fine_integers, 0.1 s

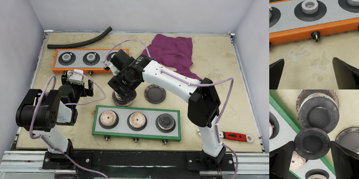R 282 55 126, 22 30 -93, 79 -61 -2, 69. L 369 278 67, 97 -14 -22, -15 -99 -7, 88. Camera -175 32 962, 49 -1 -87, 1 -100 1
28246,5535,12588,-26240,-12792,-4941,6862,36875,27783,6721,24029,-2505,19363,8820

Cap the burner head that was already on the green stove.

25822,8916,14970,-24905,-14105,-5704,5644,36883,27784,6743,24021,-2506,19371,8820
